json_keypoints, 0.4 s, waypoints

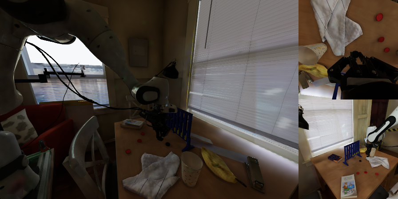R 559 -236 111, 1 -1 -100, 14 99 -1, 31. Camera 196 -511 453, 69 69 -24, 71 -71 0
{"arm": {"points": [557.5, -234.9, 231.0, 555.2, -261.0, 111.2, 562.4, -210.5, 110.9]}}

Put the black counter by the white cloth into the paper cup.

{"arm": {"points": [541.2, -371.4, 296.4, 539.2, -380.7, 176.4, 541.8, -360.7, 176.5]}}
